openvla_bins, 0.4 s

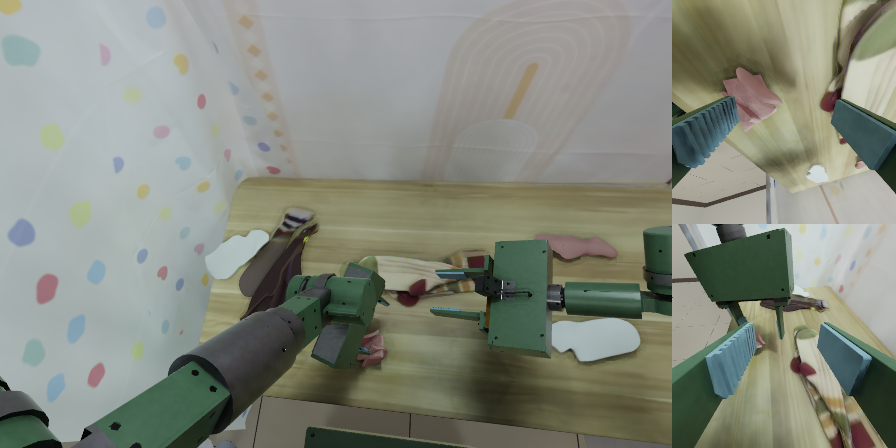R 170 109 632, -80 6 60, 23 -89 40, 55. L 66 186 732, 38 35 86, 39 -90 19, 86. Camera 817, -12 -44 -89

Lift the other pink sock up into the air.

128 128 128 128 128 128 162 130 121 126 128 128 128 255
